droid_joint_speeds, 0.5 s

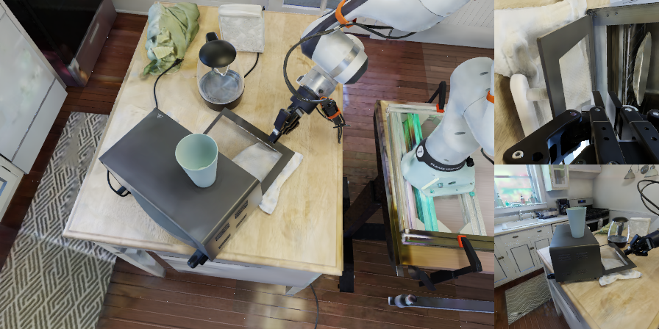R joints 11 6 -30 -150 97 124 -57, 490 3 103, 58 65 -49, 36 34 87, 11. Camera 515 520 931, 5 -46 -89, -100 -9 -1

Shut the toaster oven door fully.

[-0.11, -0.26, -0.07, -0.33, 0.00, 0.15, -0.15, 0.94]
